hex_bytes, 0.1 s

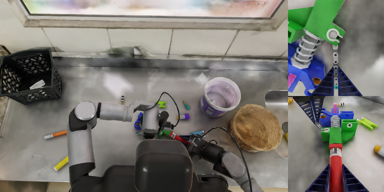R 200 1153 260, -77 43 47, 53 1 85, 24. L 35 1147 288, 2 100 0, 2 0 -100, 9. Camera 1181, 1 92 40, 100 -1 0

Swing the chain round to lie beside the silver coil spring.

800800800800800800FFF7FF7C48017F68018E1FFF
